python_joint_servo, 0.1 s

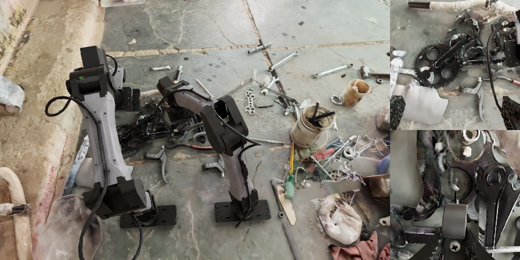R joints 32 119 92 -52 14 15, 391 32 67, 28 -10 -96, 24 -95 17, 21. L joints 12 77 98 -83 5 10, 279 221 313, 47 2 -88, 2 -100 -1, 94. Camera -179 18 880, 53 -4 -85, -6 -100 1
right.servo_j([0.561, 2.080, 1.612, -0.911, 0.238, 0.263])
right.gripper.move(0.021)
left.servo_j([0.217, 1.351, 1.718, -1.449, 0.090, 0.179])
left.gripper.move(0.094)

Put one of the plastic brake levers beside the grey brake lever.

right.servo_j([0.597, 1.933, 1.541, -0.915, 0.246, 0.307])
right.gripper.move(0.000)
